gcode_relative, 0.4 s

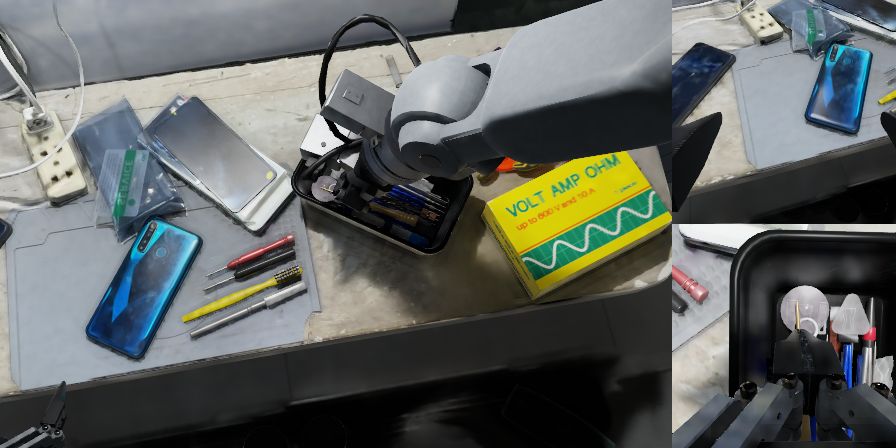R 485 -8 31, 19 29 -94, 83 -55 0, 2. L 298 340 148, 79 -20 -58, -25 -97 -1, 98. Camera 117 55 956, 33 -6 -94, -17 -99 0

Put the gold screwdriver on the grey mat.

T1 G91 G1 X-0.1 Y0.4 Z9.3 A-0.1 B0.0 C0.1 S0.0
